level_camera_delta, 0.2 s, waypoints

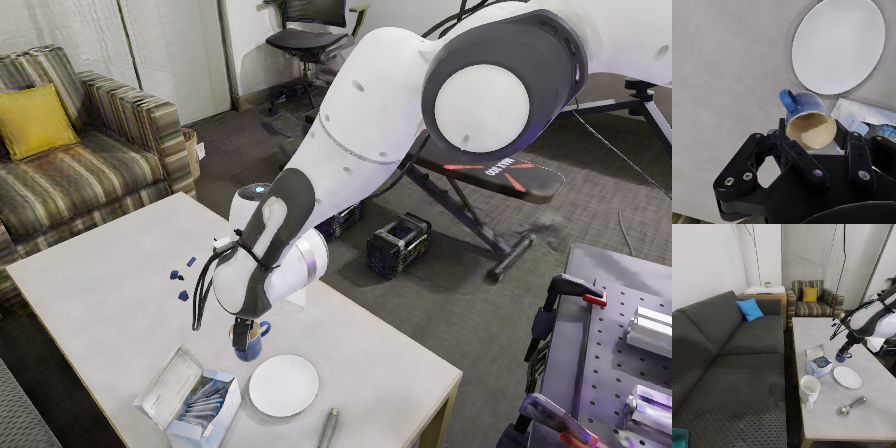R -184 675 562, -18 98 1, -3 0 -100, 63. Camera 779, 0 58 81, 100 0 0

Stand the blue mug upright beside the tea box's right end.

R486504497500504503460
